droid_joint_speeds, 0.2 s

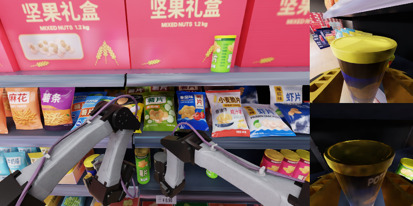R joints 41 184 95 85 62 6, 473 -64 -161, 93 -36 -4, -36 -93 -5, 68. L joints -31 164 42 73 -76 -48, 314 278 -138, 63 75 -18, 77 -64 -1, 68. Camera -132 -6 385, 91 5 -40, 4 -100 -2

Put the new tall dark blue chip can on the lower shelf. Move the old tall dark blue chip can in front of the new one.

[-0.18, 0.13, 0.40, -0.22, -0.22, -0.07, 0.38, 0.00, 0.00, 0.00, 0.00, 0.00, 0.00, 0.39]
